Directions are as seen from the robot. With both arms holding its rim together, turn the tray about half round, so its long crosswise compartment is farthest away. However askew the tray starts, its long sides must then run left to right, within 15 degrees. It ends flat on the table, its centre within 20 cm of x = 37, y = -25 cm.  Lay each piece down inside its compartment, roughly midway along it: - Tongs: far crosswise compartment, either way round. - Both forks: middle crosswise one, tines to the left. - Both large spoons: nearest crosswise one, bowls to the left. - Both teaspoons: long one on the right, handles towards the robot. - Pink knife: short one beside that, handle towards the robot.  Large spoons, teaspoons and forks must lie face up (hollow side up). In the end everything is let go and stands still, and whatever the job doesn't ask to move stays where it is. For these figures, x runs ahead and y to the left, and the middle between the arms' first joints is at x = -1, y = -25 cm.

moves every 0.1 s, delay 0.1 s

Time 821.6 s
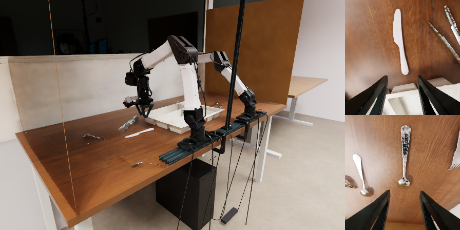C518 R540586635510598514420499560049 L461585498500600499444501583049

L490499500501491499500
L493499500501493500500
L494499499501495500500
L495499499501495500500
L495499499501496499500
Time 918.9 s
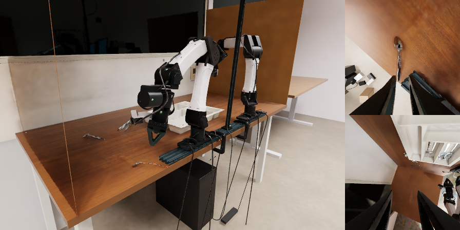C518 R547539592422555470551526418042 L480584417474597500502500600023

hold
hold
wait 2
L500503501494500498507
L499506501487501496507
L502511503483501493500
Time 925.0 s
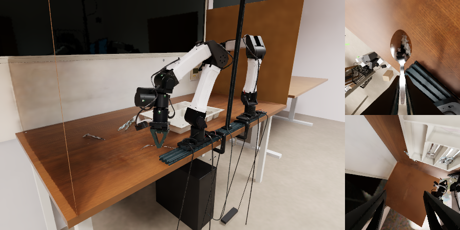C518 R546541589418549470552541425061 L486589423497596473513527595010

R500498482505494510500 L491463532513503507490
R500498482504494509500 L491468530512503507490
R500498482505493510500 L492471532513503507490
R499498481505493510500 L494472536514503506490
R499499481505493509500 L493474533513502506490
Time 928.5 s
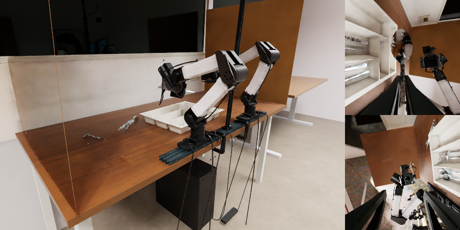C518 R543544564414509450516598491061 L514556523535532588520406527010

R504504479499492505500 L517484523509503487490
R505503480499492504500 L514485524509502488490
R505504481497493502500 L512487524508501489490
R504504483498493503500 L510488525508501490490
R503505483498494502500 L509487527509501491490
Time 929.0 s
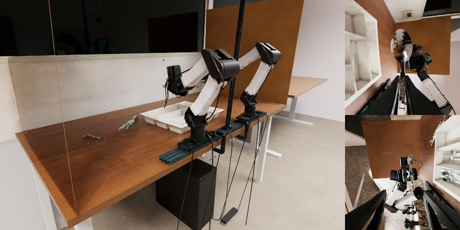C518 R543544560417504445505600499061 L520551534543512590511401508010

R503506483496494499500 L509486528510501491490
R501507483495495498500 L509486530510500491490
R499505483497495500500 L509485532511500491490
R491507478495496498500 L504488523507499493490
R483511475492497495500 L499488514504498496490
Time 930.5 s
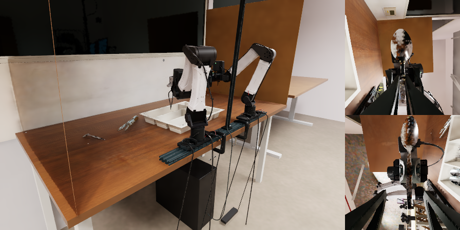C518 R532545544422501438500600501061 L525546548546491588499401490010

R490499495
R490498495
R492497497
R494496499
R495496500
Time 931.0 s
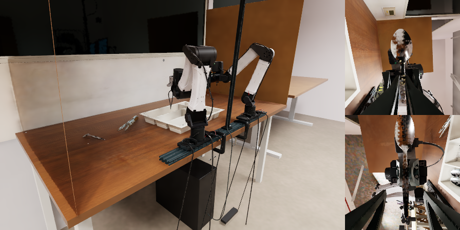C518 R530546543422501438501600501061 L525546548546490588499401489010

R496496499
R496496499
R497497499
R498498500
hold
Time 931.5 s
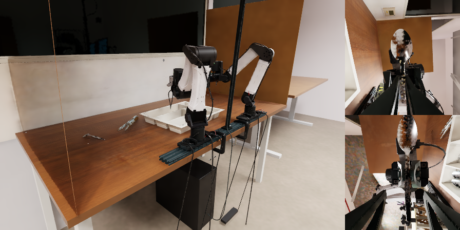C518 R529545542421501439500600501061 L525546548546490588500401489010

hold
hold
hold
R501500500500499500460
R501500500500499500460
R501500500500499500460
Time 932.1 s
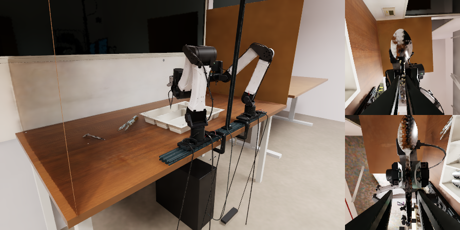C518 R529545543421501439501600501032 L525546548546490588500401489010

R501500500500500500477
R501499500500500500491 L500505500
R501500500499500500492 L500505500
R501500500499500500492 L500505500
L500505500
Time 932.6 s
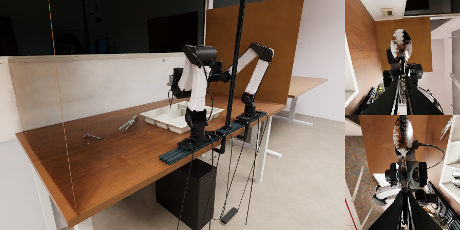C518 R529545543421501439500600501009 L525545548545489588500401488010

L500505500
L500505500
L500505499
L500505499
L500505499
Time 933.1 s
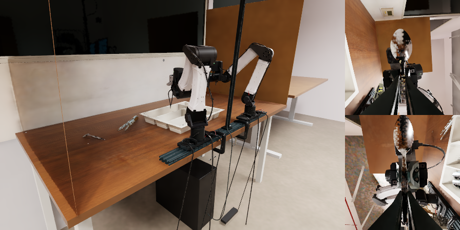C518 R529545543421501439500600501009 L525544548545489588500401488010

L500505500
L500505500
L500505500498500500533
L500505500498500500533
L500503499499500500522
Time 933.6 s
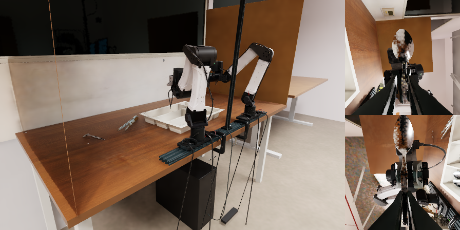C518 R529545543421500439501600499009 L525545549545490589500401489031

hold
hold
hold
L496502490
L492503481
R506502504503500500492 L485502472499500500500
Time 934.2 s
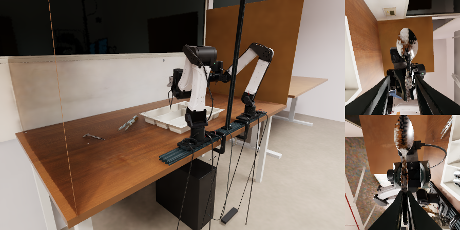C518 R529545543421500439501600499009 L524547547545492589500400491042

R511504510504500498492 L480499466499501502500
R515502514506500499492 L479501464498502502500
R511497510507499503492 L490501473498503502500
R505493507510498504492 L490504477495504503500
R501495507511498502492 L483506478493503505500
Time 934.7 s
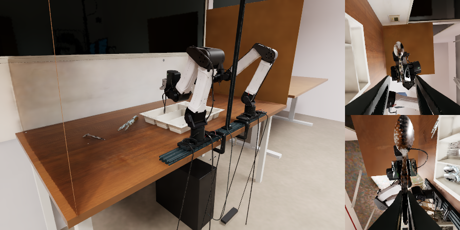C518 R534550546421508440510599499009 L514550536542496591500400495042

R500494510514499502492 L479502480495502509500
R499492512518499504492 L481491486499503514500
R498493513521499504492 L483485490502504517500
R497496516524500504492 L482484491504503519500
R496502521526500501492 L482485492505503520500
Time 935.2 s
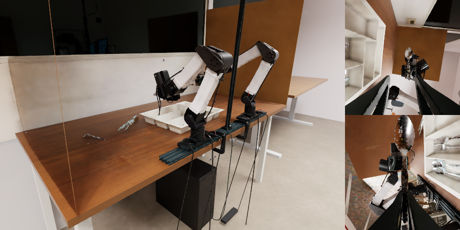C518 R537553547424522439523597506009 L506557529541513590495401516042

R496509525528500497492 L481485493505502520500
R495513528529500495492 L478487493504502520500
R496514529530500494492 L476490493503502519500
R497516529530500492492 L471493492501502520500
R499517529528501489492 L466494491500502522500
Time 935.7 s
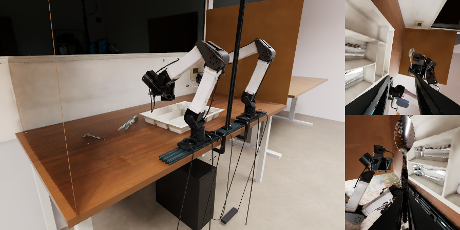C518 R539558553429547447535588531009 L499558524540524588501403526042

R499516527525501489492 L459498490498501524500
R499515526523502489492 L455502488495501526500
R499513522519501490492 L457504487494501524500
R499512520518501490492 L456506485492501523500
R499512519517501490492 L456508484489500520500
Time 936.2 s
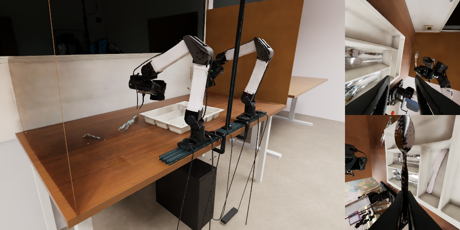C518 R541565561437569463548571552009 L486560518535539585514408537042

R499511519516501489492 L455509483488499518500
R499511519516501489492 L455510482486499517500
R499511520516501489492 L455511480485498515500
R499510519516502489492 L455511480485498514500
R499510520516502489492 L455511479484498512500
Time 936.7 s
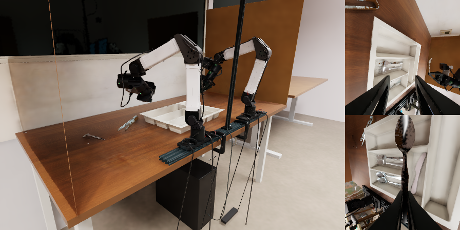C518 R543570566448582477557553563009 L469565511524558578529419552042

R500510520517502489492 L455511479484497512500
R500510520516502489492 L456511478484497511500
R500509521517502489492 L456510477483497511500
R500509521517503489492 L454510477483497511500
R500509521517503489492 L455510477483496511500
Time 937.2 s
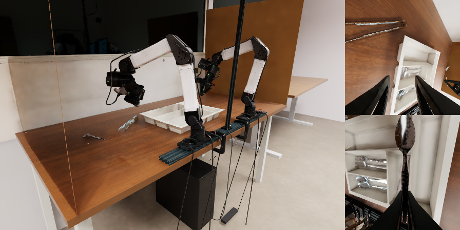C518 R545576571460592493563533570009 L453570504514575565536435567042

R500510522517503489492 L455511476483496510500
R499512522517503489492 L454510476483496511500
R499512522517503490492 L452510476483496511500
R498523520514503491492 L452509475483496512500
R499534517512503493492 L452509475483495512500
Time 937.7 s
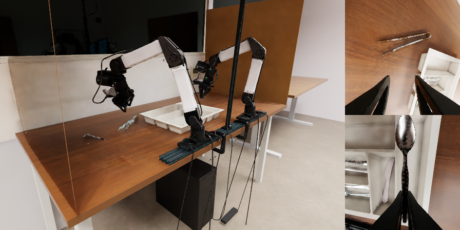C518 R546581576472596510566512574009 L438575497503588548539455580042

R504545511509503492492 L452509474483495511500
R508545505505503492492 L452509474483495511500
R506539504503503494492 L451509474483495511500
R504533503502502495492 L455508474484495511500
R503524502502502496492 L465504479487496509500
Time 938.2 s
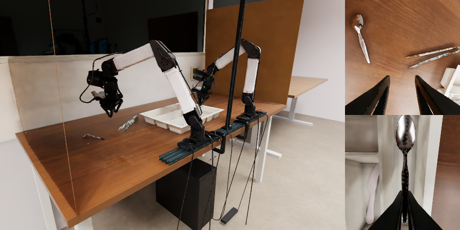C518 R545595580477596518567503574009 L422581489490595530540476588042

R503518501501502497492 L470502481489496507500
R502514501501502498492 L471501484490497507500
R502513501501502497492 L471501485491497507500
R503513501501502497492 L474501486492497507500
R502511501501502497492 L477500487493497506500
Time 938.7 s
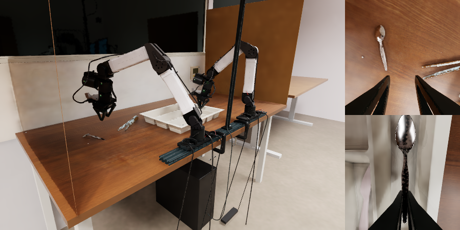C518 R546600580478596518567502574009 L413584485483597518539490592042

R502510501501502497492 L480498488494498505500
R502510501501502498492 L480498489495498505500
R502510501 L481498490495498505500
R503510500501502498492 L481498490495498505500
R502509501501502497492 L482498491496498505500
